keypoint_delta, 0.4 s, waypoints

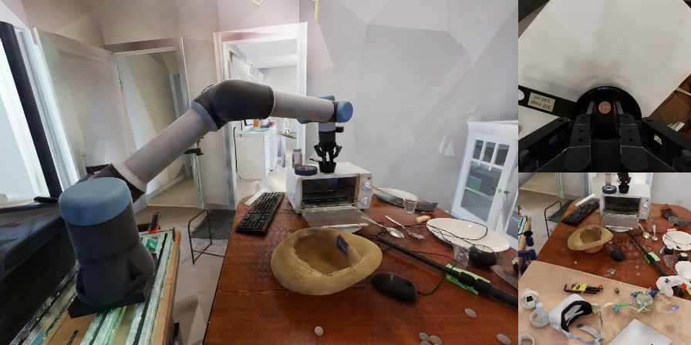R 322 243 986, 10 99 8, 72 -1 -69, 22. Camera 492, -1 27 96, 100 5 0

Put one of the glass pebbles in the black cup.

R500460500499500505505500498
